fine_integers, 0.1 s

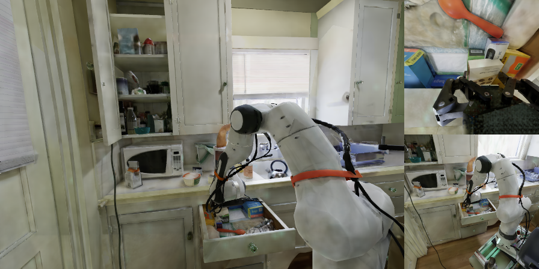R 586 -102 -132, 34 -9 -93, 33 94 3, 88. Camera -92 417 440, 86 -51 -10, -51 -86 -4
58568,-10215,-13158,4732,27379,-479,8780

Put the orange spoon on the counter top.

58381,-10112,-12841,4691,27387,-504,8780
